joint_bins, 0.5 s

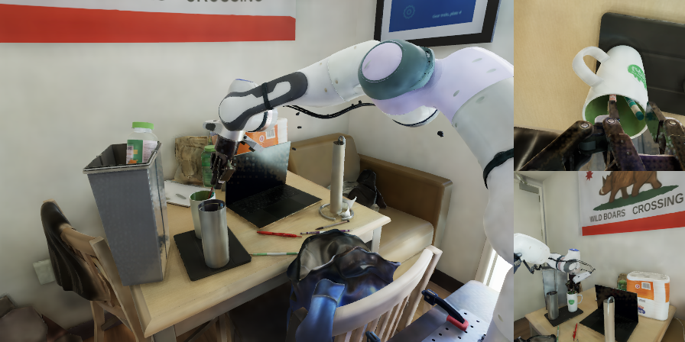R joints -17 53 37 -70 -17 127 -78, 788 160 202, 14 29 -95, -99 2 -14, 32. Camera -58 507 586, 80 -48 -36, -52 -85 -3

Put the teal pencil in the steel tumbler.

128 128 128 128 129 127 128 0
